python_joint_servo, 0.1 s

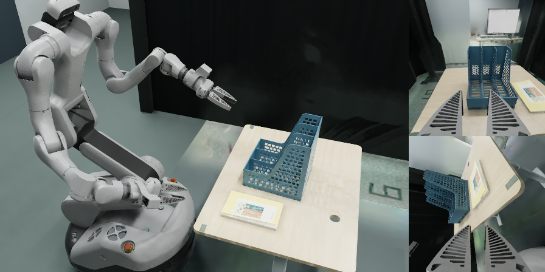R joints -68 -11 28 -86 64 -79 8, 400 -180 88, 61 67 -43, -15 -43 -89, 31. L joints 80 5 -8 -143 -4 68 -9, 450 260 270, 91 -5 -42, -6 -100 -1, 56. Base. Camera 881 -1206 1136, -29 77 -56, 93 35 0
right.servo_j([-1.191, -0.189, 0.490, -1.504, 1.116, -1.375, 0.145])
right.gripper.move(0.031)
left.servo_j([1.392, 0.092, -0.137, -2.500, -0.061, 1.193, -0.153])
left.gripper.move(0.056)
base.move(0.000, 0.000, 0.000)

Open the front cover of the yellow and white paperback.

right.gripper.move(0.030)
base.move(0.009, -0.002, 0.001)
